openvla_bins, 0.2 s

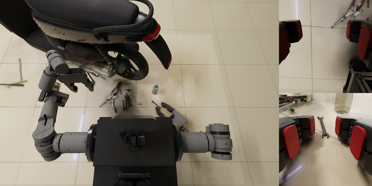R 200 133 1452, -60 -61 52, 79 -57 23, 59. L -444 -30 1166, 0 36 93, 100 -2 0, 106. Camera 1425, 1 -36 -93

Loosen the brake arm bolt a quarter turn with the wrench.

128 128 128 128 128 128 144 128 128 128 128 128 128 255
